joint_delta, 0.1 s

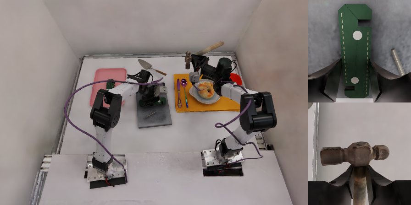R joints 0 94 51 38 -46 -90, 477 -203 273, 68 73 -6, 9 0 100, 19. L joints -31 122 88 -37 27 56, 368 32 49, 1 -54 -84, -100 0 -1, 47. Camera -148 63 954, 49 -4 -87, -11 -99 -2

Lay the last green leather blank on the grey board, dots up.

R500500500500500500481 L501521504497498496482
